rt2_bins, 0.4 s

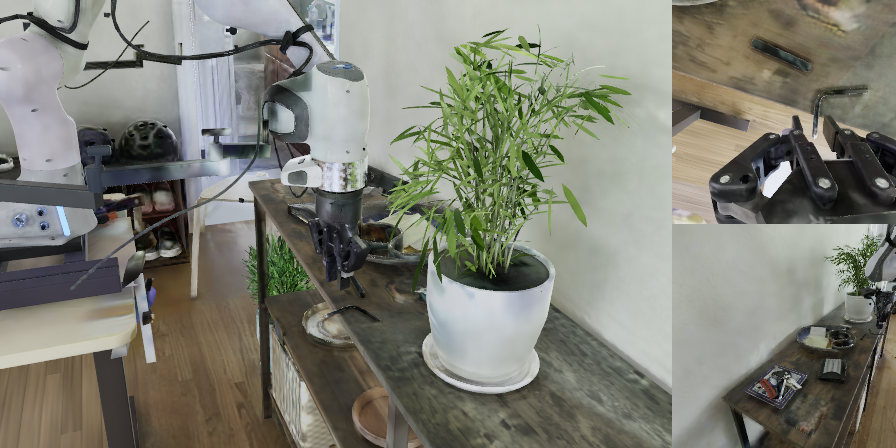R 442 -453 57, 1 3 -100, 30 -95 -3, 28. Camera 120 -1325 553, 31 86 -39, 94 -34 1

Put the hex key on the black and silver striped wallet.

0 128 128 129 129 128 129 175
